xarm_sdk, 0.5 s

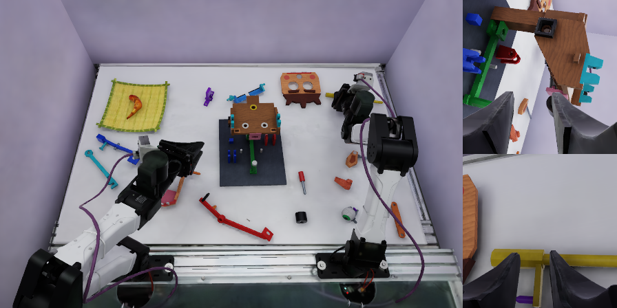R 597 -368 41, 98 -5 -19, -8 -98 -16, 23. L 293 134 171, 89 -35 -31, 27 -16 95, 32. Camera -164 54 954, 49 -2 -87, -2 -100 1
right.set_servo_cartesian([596.6, -367.9, 40.6, -139.7, -75.7, -43.9])
right.set_gripper_position(239)
left.set_servo_cartesian([293.5, 133.5, 170.9, 108.2, -2.9, 67.7])
left.set_gripper_position(329)

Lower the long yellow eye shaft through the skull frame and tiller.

right.set_servo_cartesian([593.8, -367.0, 25.1, -143.3, -73.3, -40.4])
right.set_gripper_position(242)
left.set_servo_cartesian([293.4, 133.3, 171.0, 108.2, -3.0, 67.8])
left.set_gripper_position(328)
